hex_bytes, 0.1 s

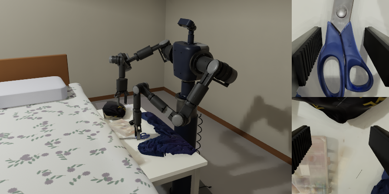R -183 747 1896, -3 100 -4, 73 5 69, 61. L -57 866 1597, 0 100 0, -29 0 96, 45. Camera 879, 0 34 94, 100 0 0

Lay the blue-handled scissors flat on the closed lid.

80080080080080080030B7F07FE8177F57EE7F8A20
